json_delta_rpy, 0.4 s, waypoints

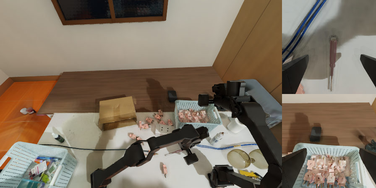R 351 -306 286, 78 1 -62, 1 -100 -2, 86. L 154 -156 44, 3 -6 -100, -96 -28 -1, 86. Camera -74 67 817, 66 1 -75, -2 -100 -3

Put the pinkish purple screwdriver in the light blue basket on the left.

{"right": {"position": {"x": 0.1, "y": -0.2, "z": 0.3}}, "left": {"position": {"x": -1.1, "y": 4.8, "z": -1.9}, "rotation": {"roll": 0.0, "pitch": 0.0, "yaw": -0.3}, "grip": 0.32}}
